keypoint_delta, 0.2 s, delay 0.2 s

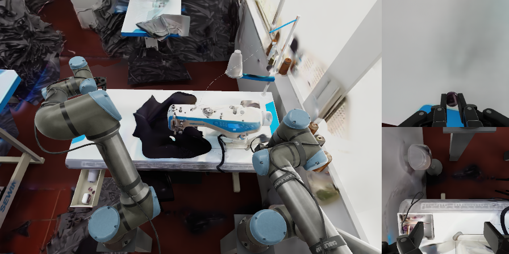R 364 890 412, 0 100 -1, -100 0 1, 88. L -527 1024 812, 0 100 0, 24 0 -97, 20. Camera 1083, 2 84 54, 100 -2 0

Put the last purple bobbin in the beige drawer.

R500500500495500500504500500 L498499435495501520506501481
